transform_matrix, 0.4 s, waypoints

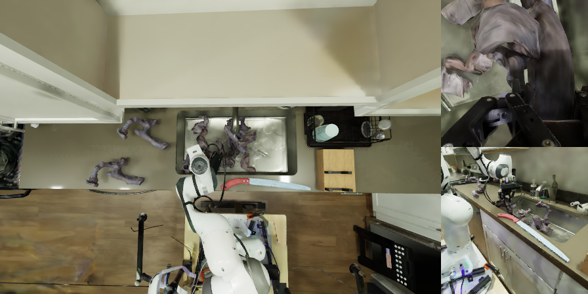R 443 239 35, 9 16 -98, -95 30 -4, 46. Camera 420 54 1150, 9 6 -99, 5 -100 -6
matrix: -0.287 -0.953 0.093 0.443 -0.940 0.299 0.164 0.239 -0.184 -0.041 -0.982 0.035; gripper: 0.046

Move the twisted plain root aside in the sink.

matrix: -0.321 -0.942 0.100 0.444 -0.939 0.330 0.100 0.224 -0.127 -0.061 -0.990 0.050; gripper: 0.005
